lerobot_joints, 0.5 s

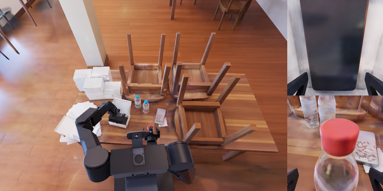R joints 7 16 51 -105 -6 -55 16, 335 -94 91, 95 -2 -31, -2 -100 1, 99. L joints 62 -25 -86 54 16 -65 -27, 486 202 32, -1 -5 -100, -96 29 0, 79. Camera -180 -24 1324, 57 -3 -82, -8 -100 -2
{"right_j1.pos": 6.9, "right_j2.pos": 15.6, "right_j3.pos": 51.1, "right_j4.pos": -105.0, "right_j5.pos": -5.7, "right_j6.pos": -54.8, "right_j7.pos": 15.8, "right_grip.pos": 99, "left_j1.pos": 62.2, "left_j2.pos": -24.9, "left_j3.pos": -86.1, "left_j4.pos": 53.8, "left_j5.pos": 15.6, "left_j6.pos": -65.4, "left_j7.pos": -26.7, "left_grip.pos": 79}

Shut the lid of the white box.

{"right_j1.pos": 14.3, "right_j2.pos": 17.6, "right_j3.pos": 55.6, "right_j4.pos": -114.2, "right_j5.pos": 5.5, "right_j6.pos": -58.5, "right_j7.pos": 21.3, "right_grip.pos": 100, "left_j1.pos": 66.7, "left_j2.pos": -29.4, "left_j3.pos": -83.4, "left_j4.pos": 61.8, "left_j5.pos": 31.3, "left_j6.pos": -69.9, "left_j7.pos": -41.9, "left_grip.pos": 86}
